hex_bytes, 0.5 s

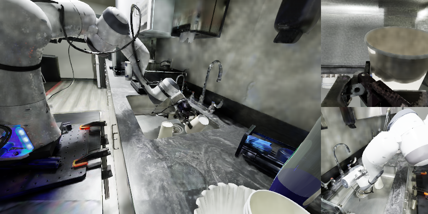R 225 322 563, 40 33 -85, 90 1 43, 76. Camera 299, 4 39 92, 99 -11 0

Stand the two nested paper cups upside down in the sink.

A7A7FB9007F5914800243
